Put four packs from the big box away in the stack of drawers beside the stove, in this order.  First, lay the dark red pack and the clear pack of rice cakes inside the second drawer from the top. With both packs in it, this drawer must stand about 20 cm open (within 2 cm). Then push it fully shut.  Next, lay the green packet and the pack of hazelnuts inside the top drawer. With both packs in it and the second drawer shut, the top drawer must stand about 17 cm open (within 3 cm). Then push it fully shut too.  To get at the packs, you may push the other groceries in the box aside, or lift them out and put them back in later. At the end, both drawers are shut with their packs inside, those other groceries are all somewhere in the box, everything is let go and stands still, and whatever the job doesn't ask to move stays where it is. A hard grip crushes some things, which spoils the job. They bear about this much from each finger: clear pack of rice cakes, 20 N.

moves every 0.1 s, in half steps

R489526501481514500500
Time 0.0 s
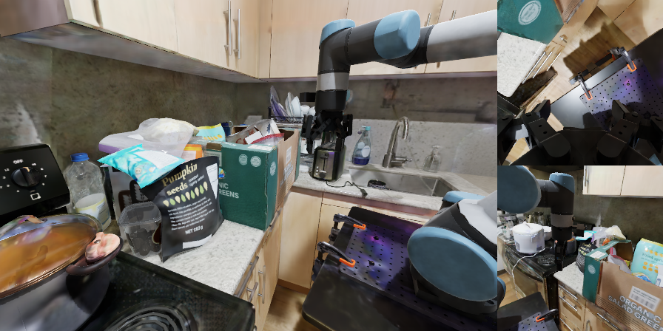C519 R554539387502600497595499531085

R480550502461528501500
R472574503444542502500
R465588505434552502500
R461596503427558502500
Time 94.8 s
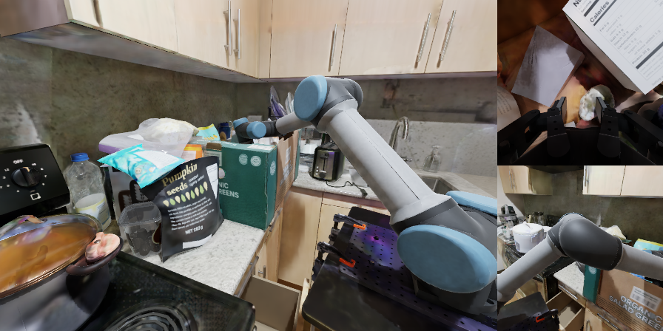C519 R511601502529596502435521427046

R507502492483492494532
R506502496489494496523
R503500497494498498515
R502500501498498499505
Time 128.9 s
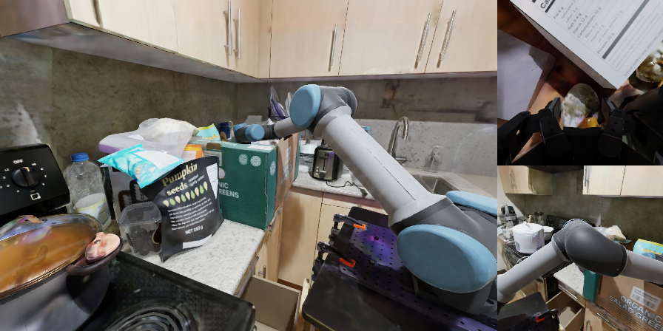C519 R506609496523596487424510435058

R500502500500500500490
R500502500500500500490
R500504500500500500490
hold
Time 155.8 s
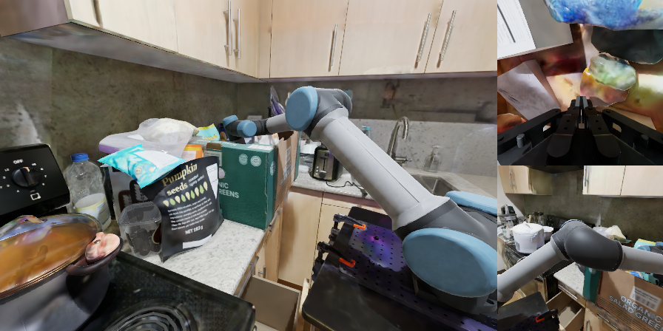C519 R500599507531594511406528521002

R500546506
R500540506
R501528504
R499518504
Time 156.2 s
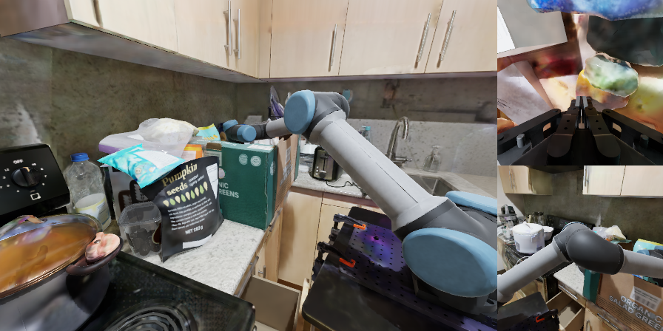C519 R500603508531594511406528521002

R499510502
R499506502
hold
hold
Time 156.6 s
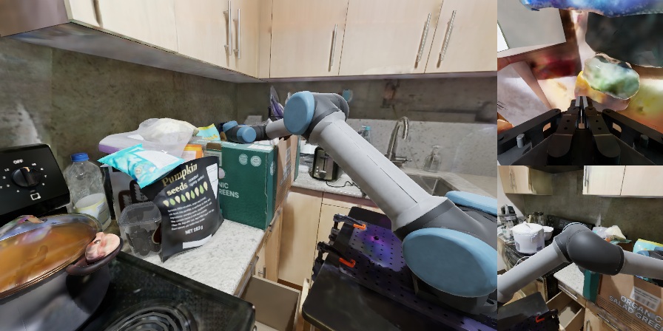C519 R500605508531594511406529521002

hold
hold
hold
hold
hold
R502500501
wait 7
R500510500
R500510500
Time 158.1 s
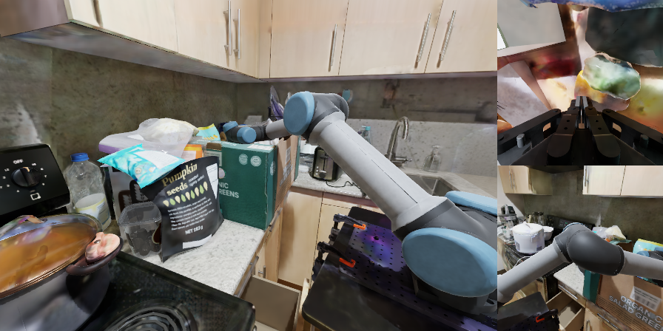C519 R500605508531594511406528521002

R500510500
R500512500
R500510500
R500510500
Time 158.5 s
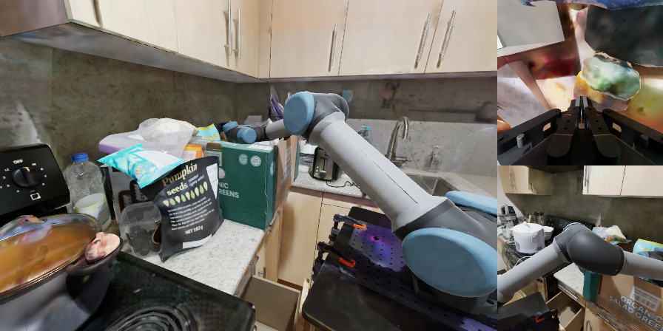C519 R500605508531594511406528521002

R500508500
R500508500
R500500500
hold
R500498500
hold
hold
hold
hold
hold
hold
R500502500
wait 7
R510510491
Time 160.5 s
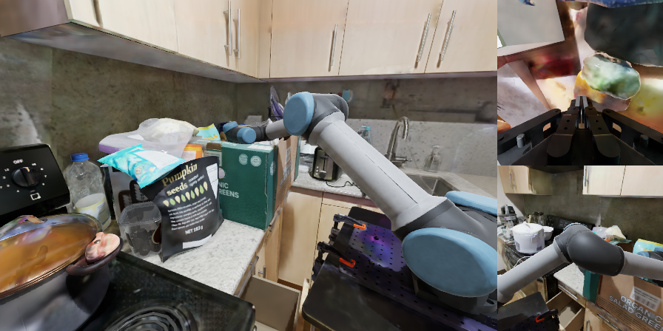C519 R500606508531594511406528521002

R519510483
R524508479
R530506474
R531506471501500498498
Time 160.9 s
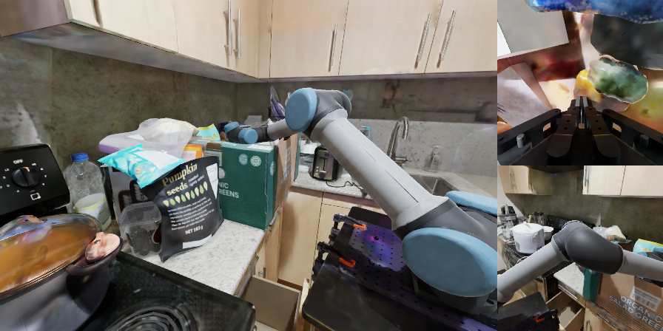C519 R502606507531594512406528521002

R532506469
R527504471
R523504470496502501498
R519504470491506501498
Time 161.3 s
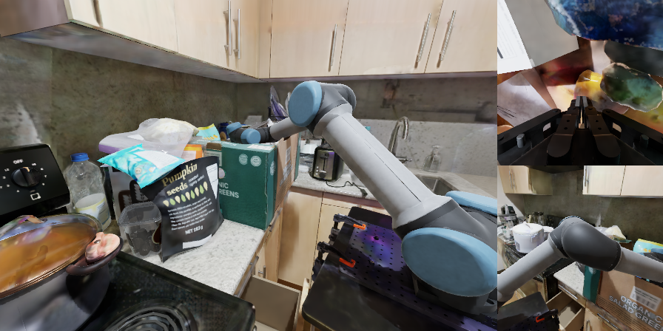C519 R505606504531594513406528522002

R517502470489508501498
R514502471489508502498
R512502470489508502498
R510500472489508502498
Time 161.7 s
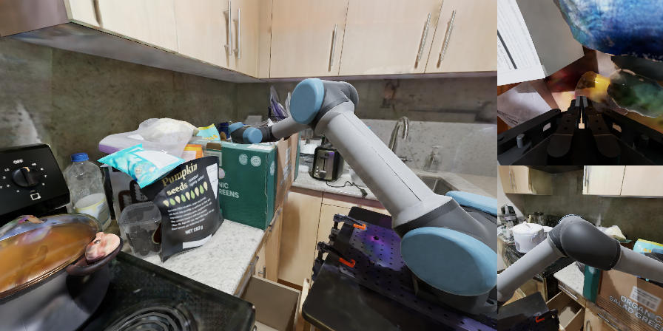C519 R507606501530595509407528523002

R508500475491508501498
R508500477491508501498
R505498479493506502498
R505498480493506502498
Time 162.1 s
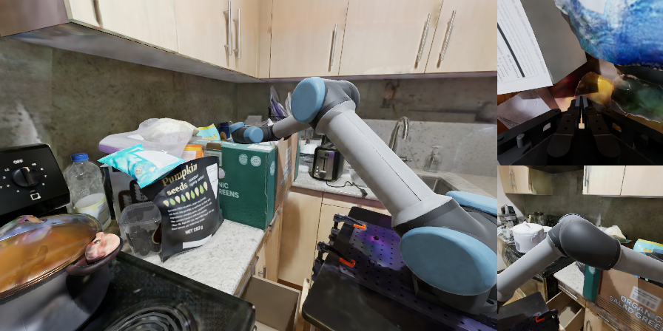C519 R507606499530595505407528525002

R505498480493506502498
R504498482493506502498
R503496484493504502498
R503496484493504502498
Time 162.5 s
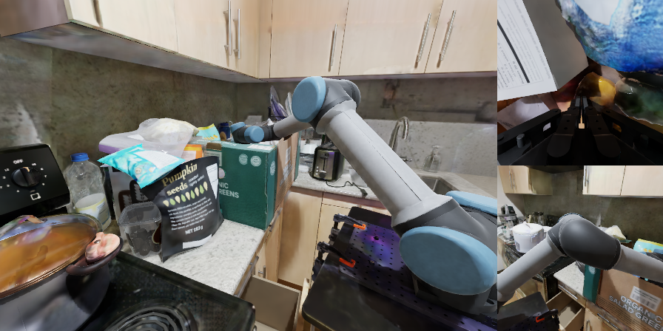C519 R508606498529596502408528527002

R503496486495504502498
R503496486496504501498
R503496486
R503494486496504501498
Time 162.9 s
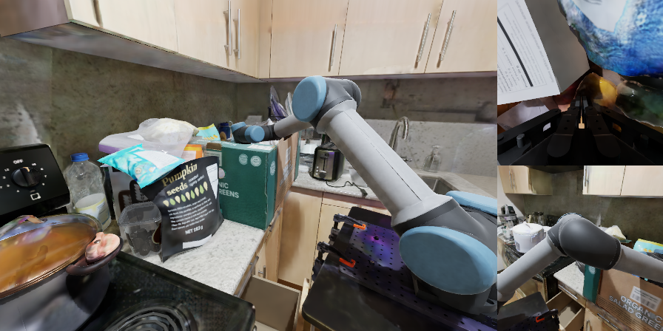C519 R508606497529596500408528527002

R503494486496504501498
R503494486495504502498
R503494486495504502498
R502494488495504502498
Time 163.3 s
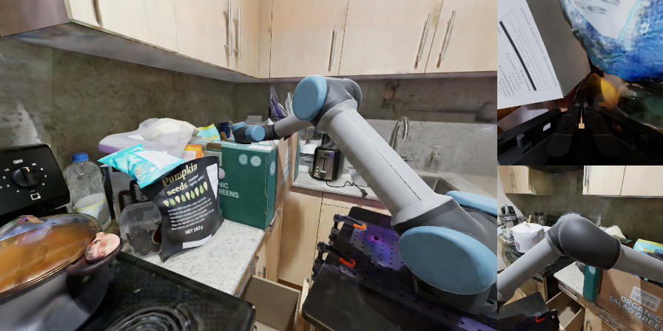C519 R509606496528596498408528528002

R502494488
R501494492
R501494492
R502494494
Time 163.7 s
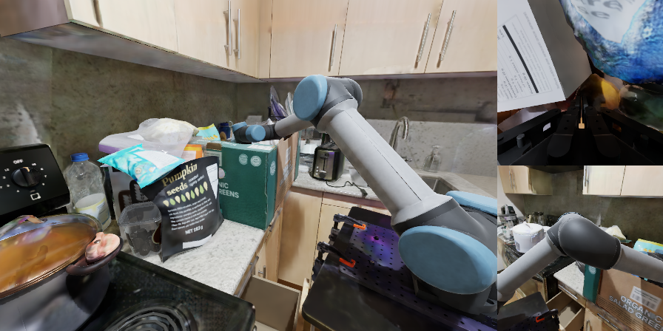C519 R509606495528596497408528529002

R501494496
R500500500
hold
R500498500
R500496500
R501494498
R501494498
R500494500
R500494500
R500494500
R500494500
R500494500
R500494500
R498494499
R498494499
R500484500
R499476502
R497470501493480502498
R497464503484458503498
R494462504472428507498
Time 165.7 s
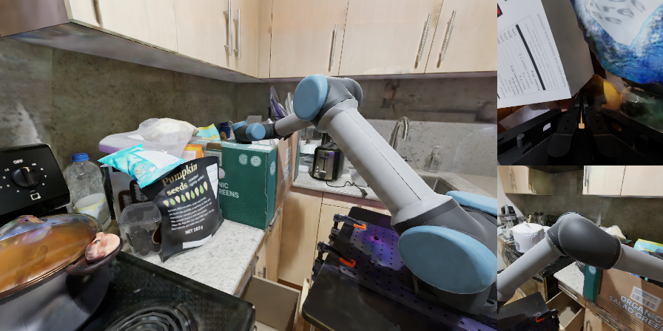C519 R509605495528596495407529521002

R494462506463404508498
R494464506456386510498
R495470507452376511498
R496472505449372512498
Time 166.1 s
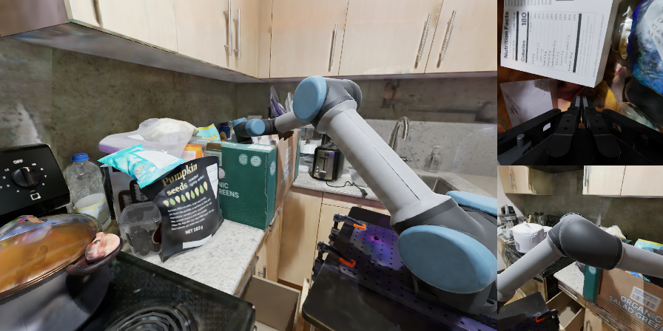C519 R509601495528596491407525474002

R496474505447372511498
R497480503461402510540
R497486503473434505540
R497492501484462503540
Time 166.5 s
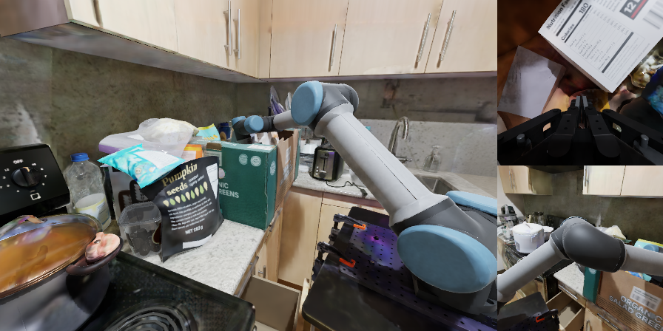C519 R508599495529595486426513434008

R497494501493482502540
R497496501497492501540
R497496501499496502539
R497496501500498500526
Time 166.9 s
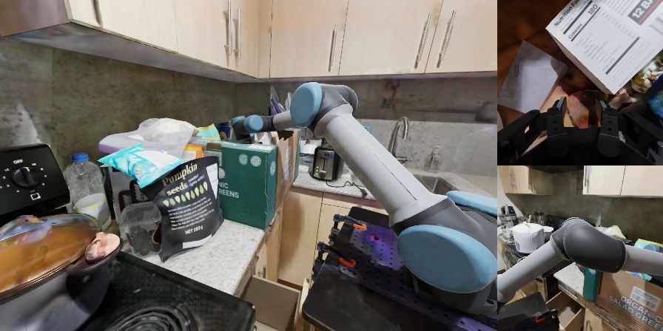C519 R508599496529595486430511429047

R500496500500500500524
R500496500500500500515
hold
hold
